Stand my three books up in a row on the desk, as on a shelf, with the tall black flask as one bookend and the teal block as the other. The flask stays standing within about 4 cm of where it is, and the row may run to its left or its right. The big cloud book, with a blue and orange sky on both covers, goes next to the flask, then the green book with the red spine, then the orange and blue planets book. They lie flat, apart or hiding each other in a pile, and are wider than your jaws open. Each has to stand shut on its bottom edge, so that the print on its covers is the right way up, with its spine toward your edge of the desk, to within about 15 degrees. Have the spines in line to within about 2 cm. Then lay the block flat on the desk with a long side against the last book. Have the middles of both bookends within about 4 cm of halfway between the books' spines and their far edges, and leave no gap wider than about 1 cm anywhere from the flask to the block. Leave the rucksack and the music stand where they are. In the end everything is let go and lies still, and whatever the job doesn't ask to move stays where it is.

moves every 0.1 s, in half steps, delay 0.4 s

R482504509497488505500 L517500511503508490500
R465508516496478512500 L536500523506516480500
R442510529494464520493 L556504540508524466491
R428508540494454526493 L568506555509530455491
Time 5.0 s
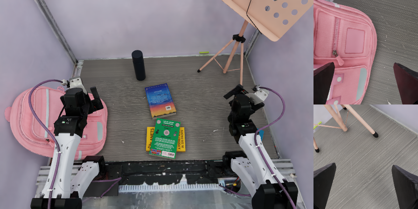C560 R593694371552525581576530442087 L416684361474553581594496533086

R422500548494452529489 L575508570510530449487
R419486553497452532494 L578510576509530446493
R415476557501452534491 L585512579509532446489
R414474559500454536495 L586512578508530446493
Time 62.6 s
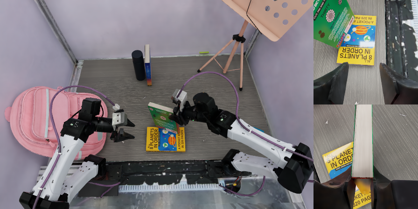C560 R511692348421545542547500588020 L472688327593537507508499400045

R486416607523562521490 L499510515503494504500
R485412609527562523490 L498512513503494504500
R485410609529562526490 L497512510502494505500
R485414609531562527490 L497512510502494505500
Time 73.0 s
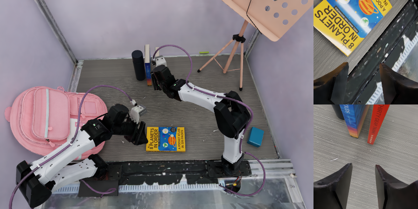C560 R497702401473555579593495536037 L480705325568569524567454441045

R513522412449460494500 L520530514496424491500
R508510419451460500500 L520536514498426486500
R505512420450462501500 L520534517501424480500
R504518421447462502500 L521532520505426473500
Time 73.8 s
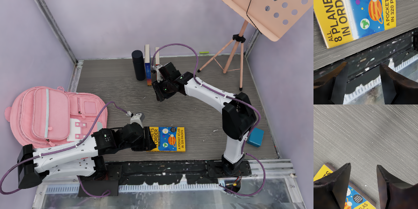C560 R500706380454581537576513564041 L487712320551574543584448489045

R495540430437470508500 L524546506512456463500
R492536433437472513500 L512552506511470479500
R491534435438474516500 L504548506511480488500
R489534438437478517500 L500526513512486495500
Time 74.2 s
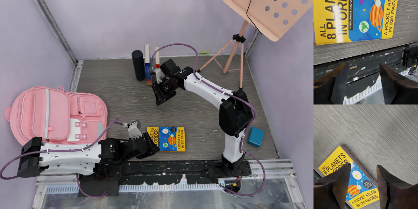C560 R499707372447584509564533569041 L492719316549568556577436510045

R487532442436480519500 L493514514513488497500
R484532447435482521500 L492504516513490497500
R483530451434486523500 L489502517513490497500
R480532456435488525500 L489502517513490497500
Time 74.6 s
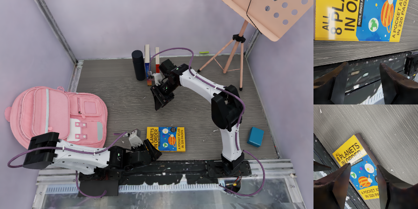C560 R497710368443581487556551566041 L493728314547566559574434516045

R479532462437492526500 L487504516512492499500
R474542471443496525500 L487504516512492499500
R470552476449498521500 L487504516512492499500
R474554476460498513500 L487504516511492501500
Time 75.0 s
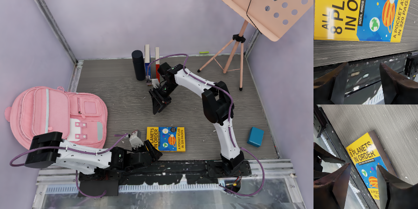C560 R493716364437568462546572553041 L494728314547566559573433516045

R476554477471498508500 L493498514509492500500
R484532478479498505500 L496496512507494499500
R489516483484498505500 L498498508
R492506480485498503500
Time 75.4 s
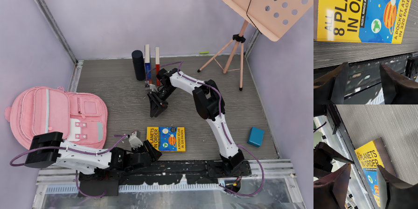C560 R489724362433554449539584538041 L492729315546564561573433516045

R493506478485498503500
R496510478483498503500 L498504499
R497510476483498503500 L499504497
R498510479484498501500 L499502497
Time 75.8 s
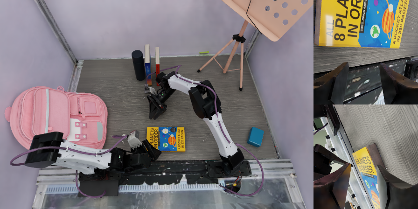C560 R488728363432553448539585536041 L492729316545562564572432515045

R499508484489498499500
R501502489494500499500
R503496495
R504496497
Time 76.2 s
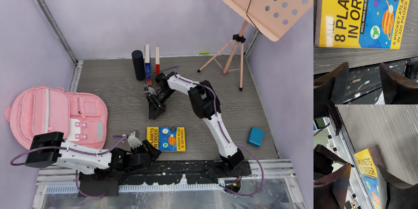C560 R487728362432550447537586534041 L492729317545562565572432515045

R505498498
R505498498
R505498498
R505498498
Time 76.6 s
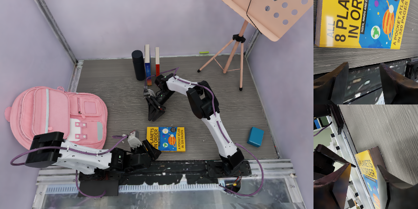C560 R486729361432548445536588531041 L492729317545562565572432515045

R504496500
R502494501
R501492503
R498492504
R500492504
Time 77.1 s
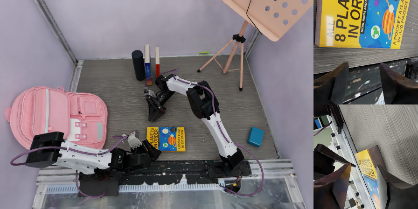C560 R487730360432548444537588530041 L492729316545562565572432515045

R496498503 L507502499499502497500
R494504504505500503500 L513502500499504493500
R492510498505500503500 L512510506499504493500
R491518495507500504500 L512520511498506495500
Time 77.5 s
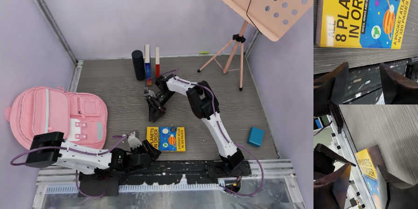C560 R487730360432548444538588530041 L492729316544562565572432515045

R492518489507500504500 L509522518501504498500
R490514484507500504500 L506520523
R490506484507498504500 L505510521501502498500
R491500487505498503500 L502508519501500498500
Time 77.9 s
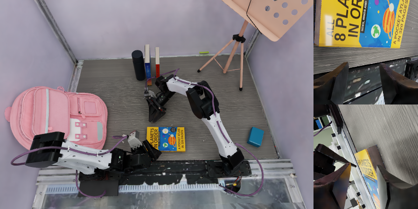C560 R487731359432548444538588529041 L492730316546562564571432515045

R491498495507498504500 L504502513
R494500499505498503500 L504502509
R494502504505500503500 L504502506
R494502504505500503500 L504500505
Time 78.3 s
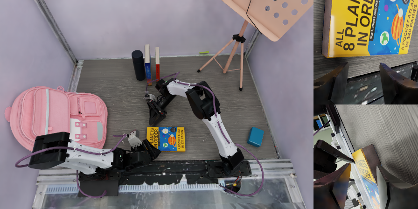C560 R487733355433548444539588528041 L491734319544563564572433516045

R494500504507498504500 L504502505
R494500504505498503500 L503500504
R494498504505498503500
R494498504505498503500
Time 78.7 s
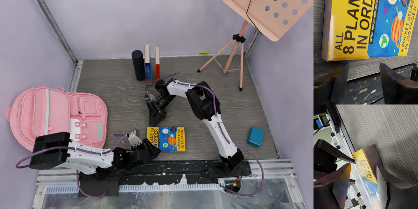C560 R487733355433548444539588528041 L492734320545562564572432516045

R495498504505498503500
R497498505
R497498505
R497498505
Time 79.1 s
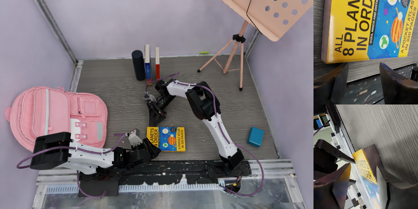C560 R487733355433548444539588528041 L492734320545562564572432515045

R497498505
R498498504
hold
hold
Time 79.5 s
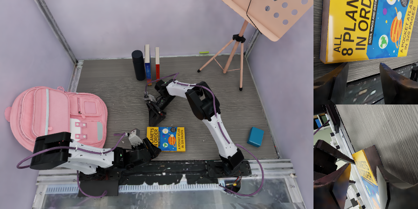C560 R487733355433548444538588529041 L492734320545562564572432515045

hold
L501500503
R499502497 L504498505500502500500
R499498488498502499500 L502498514503500499500
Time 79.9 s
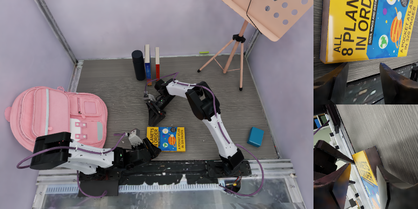C560 R486733355432548444537588530041 L492734320545562564572432515045

R498496481494502499500 L501496521504498500500
R504494471485502494500 L501490525510496498500
R507494463476502490500 L502486528513494497500
R511500470471504490500 L503482529514500498500
R515500476470506489500 L504478536515504497500
R518502491471512490500 L501474546516510495500
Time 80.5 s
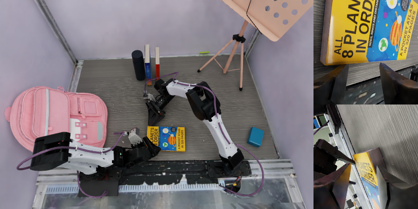C560 R485731355432548445536588532041 L492734322545562565572432516045

R522504505473516491500 L499470558519514494500
R522504514475520492500 L497466568519518494500
R524504515474520494500 L502460571520520492500
R525504513474522494500 L508454572522524489500
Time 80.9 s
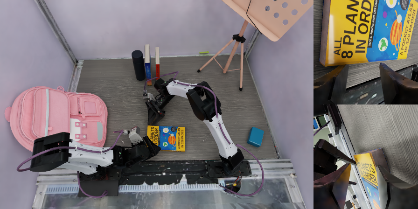C560 R486731356431548446536587533042 L491734324548562563573432512045

R527502509473522495500 L513448572525526486500
R527502509473522495500 L518444574526530484500
R526502511474520498500 L521442578529532483500
R525502513476522499500 L525442583528534485500
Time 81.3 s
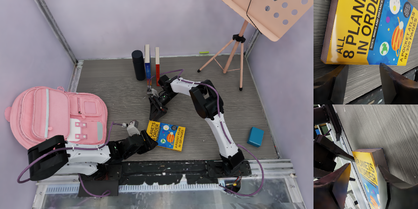C560 R488731364426548454539587529042 L487734332551562559574433506045

R526502515478522500500 L525440587530536486500
R528500519480524503500 L529440593529540488500
R529498526482526504500 L528440600529540488500
R530498524484526505500 L529444600527542487500
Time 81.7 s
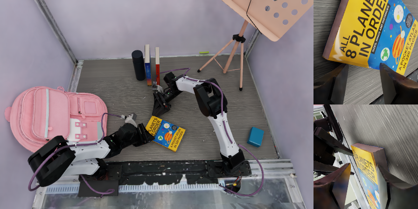C560 R492731369422548460541588525042 L484735338556562555574433500045

R527498525484526505500 L529448600526542489500
R527498523486526506500 L530452594522544489500
R526498520486526506500 L530456590519544489500
R528498516488526505500 L534458587517544489500
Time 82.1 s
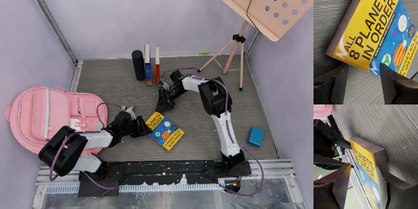C560 R497731375418548469544588518042 L481735349562562548574433492045

R525498517490526506500 L536460584515546488500
R526502515491524504500 L538462575514544487500
R528504524494526504500 L530480556503542490500
R536506527496526503500 L524496537496538494500
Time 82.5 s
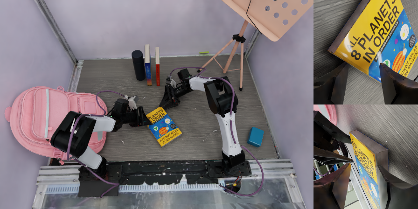C560 R502730381413546481545589512042 L481735361567563539573434482045

R536508525497526501500 L523500530494534495500
R533512519496524498500 L522502523493528496500
R528514515496520498500 L520502517493524496500
R525518508495516497500 L512504506490516497500
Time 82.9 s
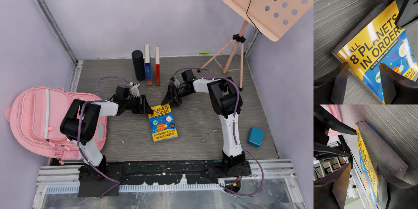C560 R505729382411544490544590506042 L485731376575558531566433465045

R524520506496512495500 L508506497490512497500
R527522505494510495500 L498508486487508500500
R531522505495510493500 L493506483487506500500
R538524506495510493500 L487504482487504500500
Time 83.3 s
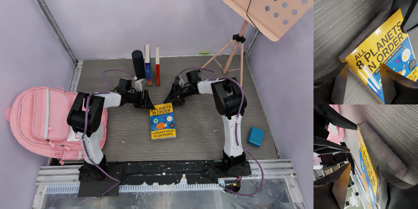C560 R507729384410544496544590503042 L486731381577558525563433460045

R540524505495510493500 L481504484487504500500
R538522501495508493500 L487502486489504499500
R532522499494508495500 L492498489492504498500
R525520495493506496500 L500494491496504495500
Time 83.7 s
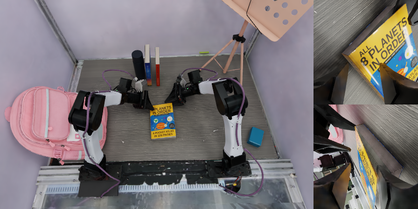C560 R509729385411546499546589502042 L485734380576561521564433463045

R522520493493504496500 L505492494496504495500
R518520491493504496500 L505492494496504494500
R517520493493504496500 L507492495496504494500
R517518493492504498500 L507492495496504494500
